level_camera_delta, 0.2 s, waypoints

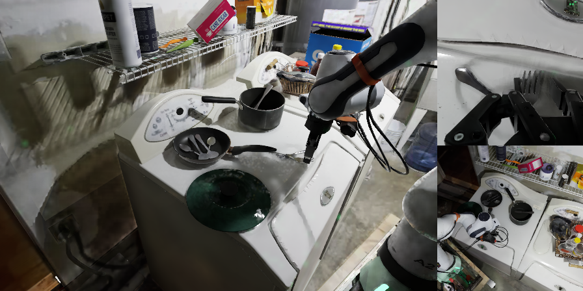R 310 520 667, 0 100 1, -45 1 -89, 41. Camera 548, 1 58 81, 100 -2 0

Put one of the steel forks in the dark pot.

R499515505499500500499
